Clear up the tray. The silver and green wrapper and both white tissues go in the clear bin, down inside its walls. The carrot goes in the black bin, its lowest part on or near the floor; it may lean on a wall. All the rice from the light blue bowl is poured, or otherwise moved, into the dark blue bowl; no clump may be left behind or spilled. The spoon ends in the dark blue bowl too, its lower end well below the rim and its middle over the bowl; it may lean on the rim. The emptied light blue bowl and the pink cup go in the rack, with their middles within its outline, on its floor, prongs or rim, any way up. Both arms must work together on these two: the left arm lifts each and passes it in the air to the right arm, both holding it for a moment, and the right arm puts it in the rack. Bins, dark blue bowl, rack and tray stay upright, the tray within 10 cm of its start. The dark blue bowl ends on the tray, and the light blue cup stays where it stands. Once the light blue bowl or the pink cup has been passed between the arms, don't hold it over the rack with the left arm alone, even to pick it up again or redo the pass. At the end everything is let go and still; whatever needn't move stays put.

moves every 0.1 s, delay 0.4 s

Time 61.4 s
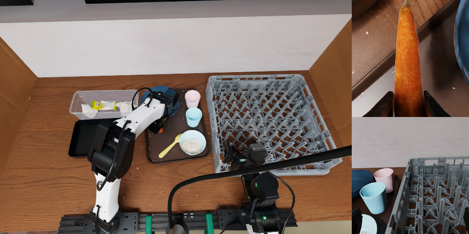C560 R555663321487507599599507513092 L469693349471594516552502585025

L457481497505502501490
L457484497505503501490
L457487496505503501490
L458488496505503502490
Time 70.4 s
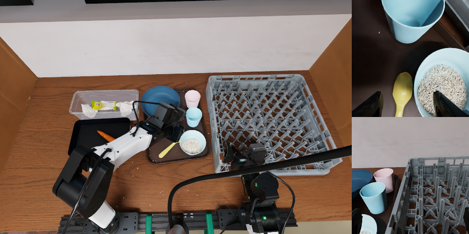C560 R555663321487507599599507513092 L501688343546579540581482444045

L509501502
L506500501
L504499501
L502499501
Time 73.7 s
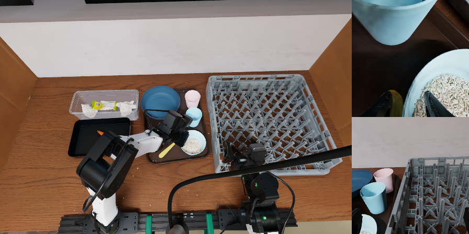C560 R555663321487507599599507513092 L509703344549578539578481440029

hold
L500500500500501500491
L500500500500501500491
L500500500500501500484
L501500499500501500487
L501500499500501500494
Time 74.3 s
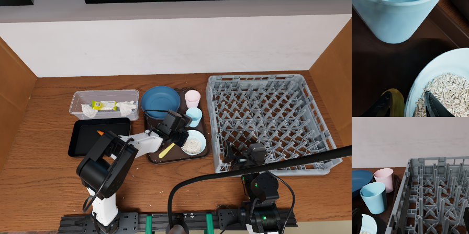C560 R555663321487507599599507513092 L509704344548578539578481441027

hold
hold
hold
hold
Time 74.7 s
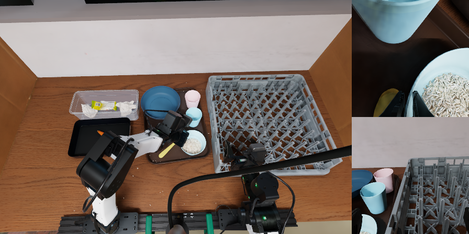C560 R555663321487507599599507513092 L509704344548578539578481441007

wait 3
R500500500500500500460 L500485500500500500494
R500500500500500500460 L499471501500500500494
R500500500500500500462 L498455507504500500494
R500500500500500500480 L500443514508500499494
R500500500500500500491 L504436522512499497495
L502430528515498496495
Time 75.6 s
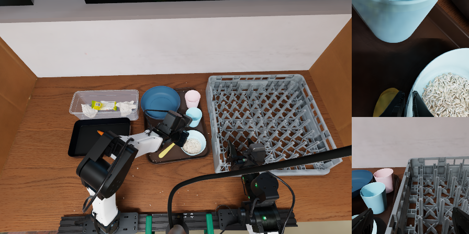C560 R555663321487507599599507513062 L508704343547580537578481441007

L498431529514498497495
L495433528514497498495
L492435533515497499495
L488437537516497499495
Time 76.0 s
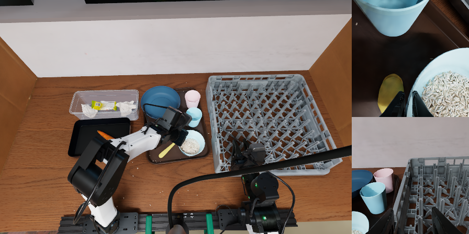C560 R555663321487507599599507513033 L506696342545582535578483440007

L485441539517498500495
L481449541517498501495
L480455543518498501495
L479460543518498501495
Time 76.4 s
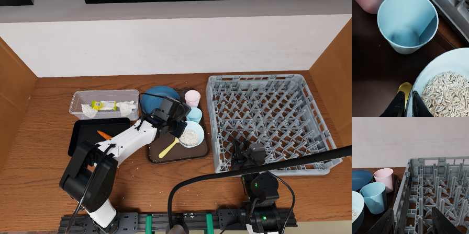C560 R555663321487507599599507513033 L504683348543581541579489439007

R499497501499500501500 L478468545517498502495
R498494502499500502500 L478475546516498503495
R498490503499500503500 L478481546515498503495
R497482504500500505500 L476486545514498504495
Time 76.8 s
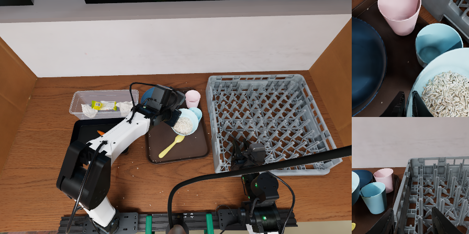C560 R555663321487507599599507513033 L497675358540577550580498440007

R497480504501501506500 L476487546515498504495
R497481504501501506500 L477485545515498503495
R497482505500501506500 L477487545514498504495
R498482506500501506500 L476487545514498504495
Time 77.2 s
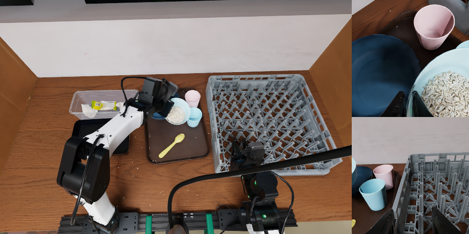C560 R555663321486511598599508513033 L489673370536572559580508441007

R497482506501501506500 L477487545514498503495
R496482506501501506500 L476488544514498503495
R496482507500501507500 L476489544514498503495
R497482508500502507500 L477489543514499503495
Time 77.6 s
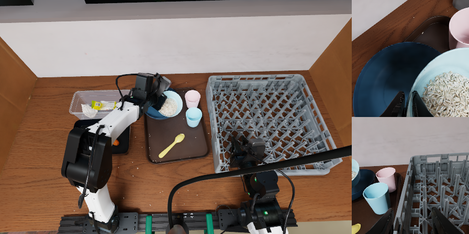C560 R554660323486512598599511513033 L481675382532567567580518443007

R496481509501502507500 L479489544516501506495
R494480511500502507500 L481488545519503509495
R494480513500502507500 L491484537519506512495
R493480514500502508500 L499482529518509515495
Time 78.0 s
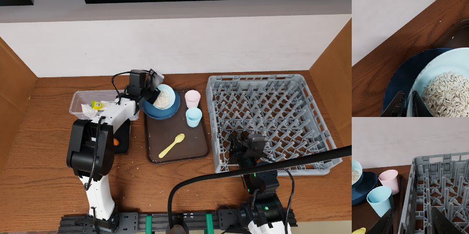C560 R552658325486514598598515512033 L472677394528561574580528447007

R493481514500502508500 L506477522518510517495
R492482515500502508500 L509474519519511518495
R491481516500502508500 L510475514519511518495
R490483516500502508500 L511477512518510519495
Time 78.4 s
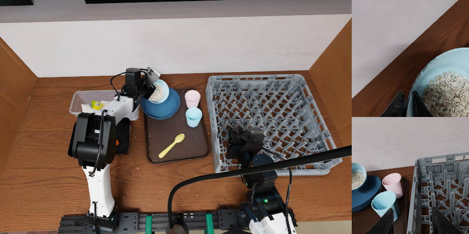C560 R550654328486516598597520511033 L466680404525553581575543449007

R490483517500503508500 L514480507518510520495
R489484518500503508500 L515484503517509520495
R489484518500503508500 L514488499516508520495
R488485518500503508500 L512494494514507520495
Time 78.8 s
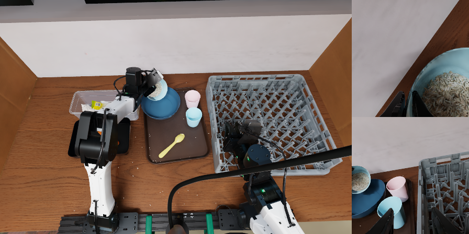C560 R547652333485518597596525510033 L467677408526545585559563449007

R487486519501503508500 L512492492515506520495
R486486520501503508500 L512489490515505519495
R485490519500503507500 L512486489516505519495
R484490519500503507500 L511481489517505519495
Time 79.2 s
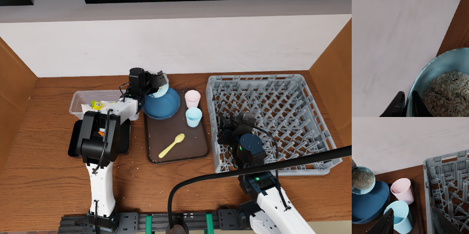C560 R542651339485522596595529508033 L472674409528537589539580455007

R483491519500503507500 L510476489518504518495
R483492520500503508500 L509473489518503517495
R482493520501503508500 L509471488519502516495
R481494520501503508500 L509468488520502516495
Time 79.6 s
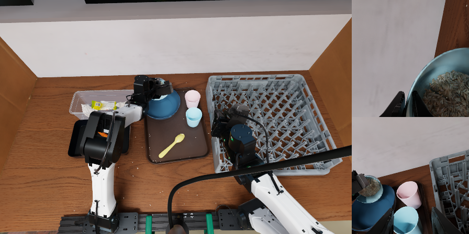C560 R537650345486524596594534506033 L477678405529533590518591461007

R481496518500503507500 L508467488520502515495
R483496516500503506500 L507468490518501513495
R486495514501503506500 L505468491516500511495
R491493509502502505500 L503468495513499506495
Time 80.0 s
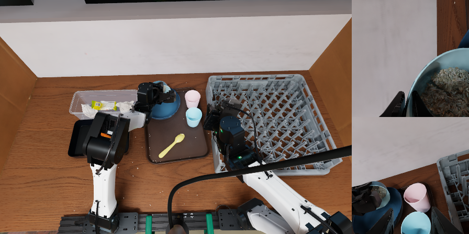C560 R531650351486525596592538504033 L480680401529526592497596473006

R492494507502502505500 L502469496512499505495
R491493507502502504500 L502469496511498503495
R490495508501502504500 L502472495511498503495
R491495508501502504500 L503473495510499503495
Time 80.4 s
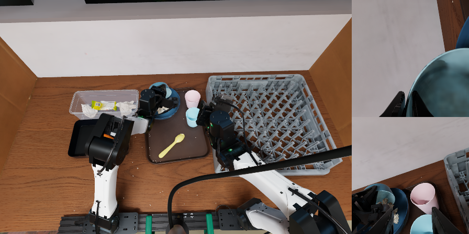C560 R526652355486526595591541502033 L483680398530519593482597486006

R491494508501502504500 L503474495510499503495
R490494508502501504500 L502475495510499503495
R491493506502501504500 L502476496509499501495
R494494504502501503500 L501477498507498500495
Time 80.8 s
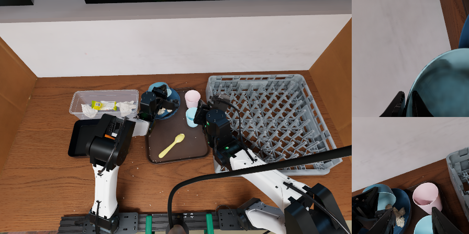C560 R524653357487527595591542501033 L484679396530515594475597492006

R496493503502501503500 L501479499505498499495
R496493503502501503500 L500479499505498498495
R496493503501501503500 L500479500504498497495
R496493503501501503500 L500479500504498497495
